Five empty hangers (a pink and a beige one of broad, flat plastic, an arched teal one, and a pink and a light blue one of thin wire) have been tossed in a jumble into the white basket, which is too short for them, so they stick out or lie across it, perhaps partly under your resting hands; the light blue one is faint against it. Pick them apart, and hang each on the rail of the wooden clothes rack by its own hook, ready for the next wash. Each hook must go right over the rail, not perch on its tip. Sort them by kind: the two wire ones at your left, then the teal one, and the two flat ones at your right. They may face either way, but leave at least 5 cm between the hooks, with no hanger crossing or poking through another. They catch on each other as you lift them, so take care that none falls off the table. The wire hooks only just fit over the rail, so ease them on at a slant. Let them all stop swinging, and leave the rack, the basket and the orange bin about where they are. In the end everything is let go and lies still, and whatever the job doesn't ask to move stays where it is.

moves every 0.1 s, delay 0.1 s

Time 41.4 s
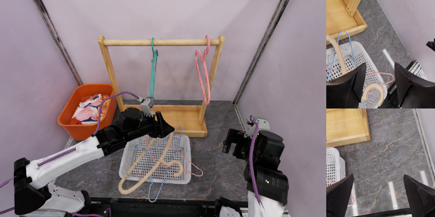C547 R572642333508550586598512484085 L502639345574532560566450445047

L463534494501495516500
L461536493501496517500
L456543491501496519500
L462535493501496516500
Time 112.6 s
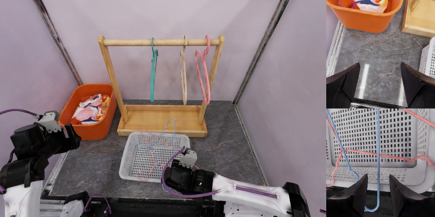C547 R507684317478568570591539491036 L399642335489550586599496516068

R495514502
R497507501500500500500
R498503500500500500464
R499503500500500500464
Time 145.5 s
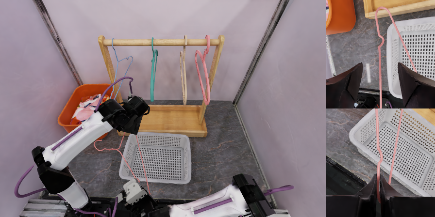C547 R475665297457538582583480553004 L452647354481575564593535487059

L502493502
L501496501
hold
hold
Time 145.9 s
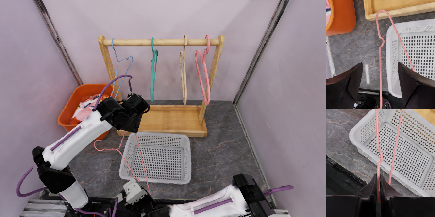C547 R475665297457538582583480553004 L452645354482574565593534488059

hold
hold
hold
hold
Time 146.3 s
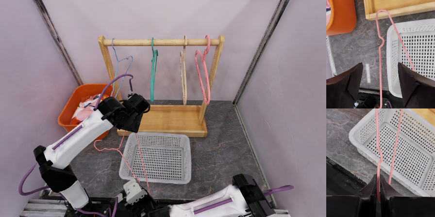C547 R475665297457538582583480552004 L453645354481575564593535487059

hold
hold
hold
L494494500502501497500
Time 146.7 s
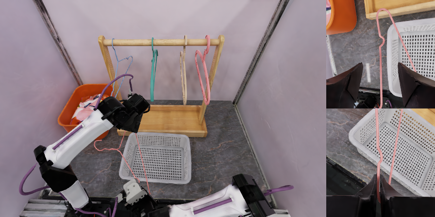C547 R475665297457538582583480552004 L453645354481575564593534488059

L486488499503504494500
L474481501505505490500
L462475502507505488500
L468476503508505490500
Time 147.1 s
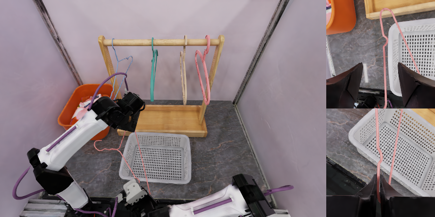C547 R475665297457538582583480552004 L446642354486575564595528489059

L470481503509506491500
L471488503508506492500
L468492503508505492500
L463491497510502491500
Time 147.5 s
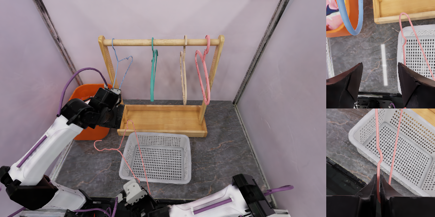C547 R475665297457538582583480552004 L434638354492572569598519492059

L466491490511502491500
L468495485510502491500
L468497487510501491500
L468500490510501492500
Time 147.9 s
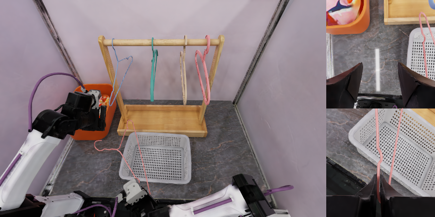C547 R475665297457538582583480552004 L420636349495567574600510498059

L469503491511502493500
L471503491512502494500
L473505488513502495500
L476505485514501496500
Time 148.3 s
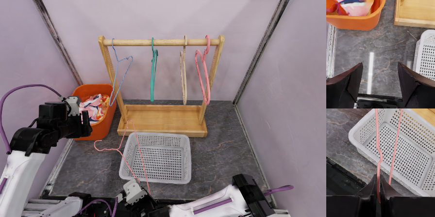C547 R475665297457538582583480552004 L407639343493562578600502508059

R494488506499501503497 L480507484513500497500
R489477512498503507497 L484507485512499498500
R484466520497505511497 L491505491509500500500
R479456523496505515497 L495503496507500501500
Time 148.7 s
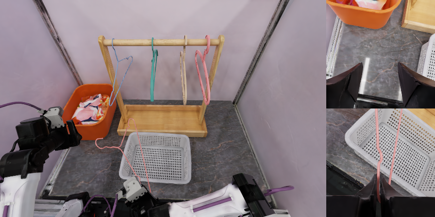C547 R475663302461538584585480549004 L399641334487555583598496518059

R478459519496504516497 L498502501505502501500
R478460520496503516497 L498502504504503501500
R476461521496503516497 L499501505504503502500
R474459523495503517497 L501500507504504502500
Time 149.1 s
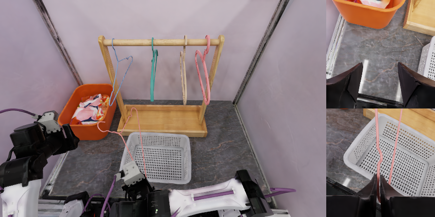C547 R472654311464534587590488542004 L398642333486554583598494520059

R473457524495503518497 L502500507504505503500
R474458523495502518497 L501500507504504503500
R475459523495501518497 L501500507504504503500
R478467515496499516497 L501499507503504502500
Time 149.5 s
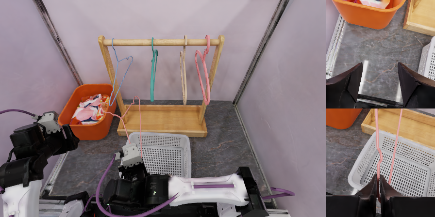C547 R468644321468531590594500534004 L398643333487553584598495519059

R478466516496498517497 L501497505503503502500
R478465518497498517497 L501497504
R476458523497499519497
R478463517498498517497
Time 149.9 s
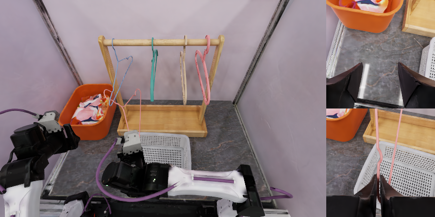C547 R466637329470528591595509529004 L399642335488550586599496516059

R478462518498498518497
R478462519498497518497
R477457526499498520497 L500502499
R480462519499497518497
